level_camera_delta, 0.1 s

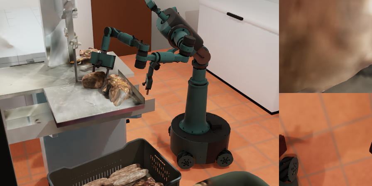R 67 1426 2738, -16 99 1, -7 -2 100, 86. L -243 870 1859, -19 91 -37, -88 1 47, 86. Base. Camera 1410, 0 47 88, 100 0 0

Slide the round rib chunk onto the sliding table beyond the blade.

R500500500500500500500 L499499487500509500499 B500500500
